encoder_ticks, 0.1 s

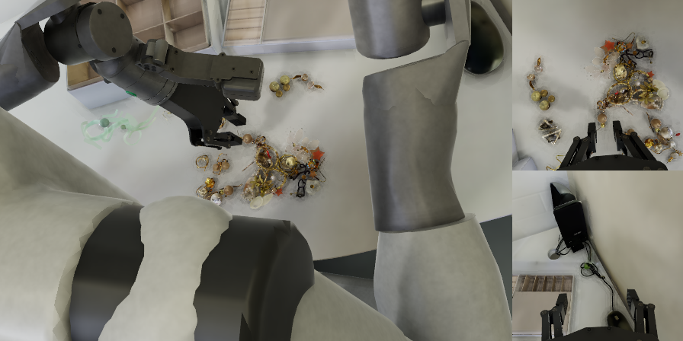R joints -7 21 -1 -126 29 60 -11, 474 -230 235, 83 11 -55, 14 -99 1, 72. L joints -29 27 65 -104 16 62 -59, 289 -6 41, 1 -31 -95, -100 -3 0, 22. Camera -35 -363 813, 31 36 -88, 19 -93 -31
1967,2284,2038,619,2380,2731,1926,72,1714,2354,2788,866,2231,2751,1378,22

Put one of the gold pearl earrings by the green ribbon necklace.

1967,2284,2038,619,2380,2731,1926,72,1717,2349,2788,879,2231,2741,1386,21
